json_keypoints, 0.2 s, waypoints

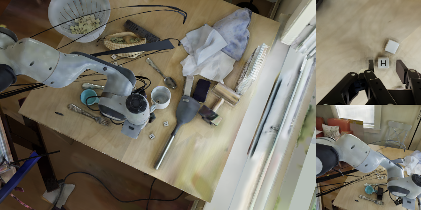R 637 -289 18, -1 1 -100, 100 -1 -1, 42. Camera 572 -611 1395, 12 26 -96, 92 -39 1
{"arm": {"points": [637.4, -290.3, 138.2, 605.9, -289.1, 18.4, 667.6, -289.7, 18.0]}}

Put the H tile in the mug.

{"arm": {"points": [639.4, -291.9, 127.4, 608.7, -292.2, 7.4, 670.6, -292.6, 7.5]}}
